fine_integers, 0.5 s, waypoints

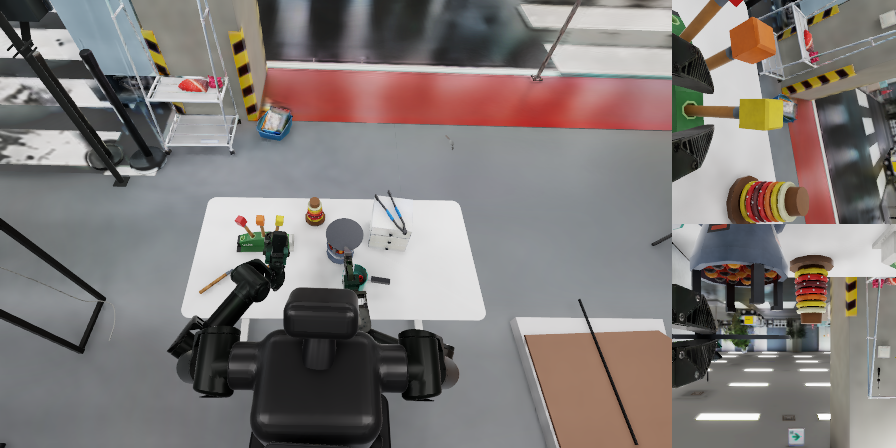R 502 -81 152, 99 11 3, -3 -1 100, 5. L 567 196 147, 89 14 -43, 5 -98 -21, 31. Camera -169 -22 1339, 55 -1 -83, 1 -100 2
50213,-8126,15233,11439,12640,13095,463,56664,19619,14662,-24924,1027,-15506,3134

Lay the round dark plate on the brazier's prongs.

50716,-7020,15141,11421,12993,13077,0,56671,19623,14654,-24938,1032,-15507,3190
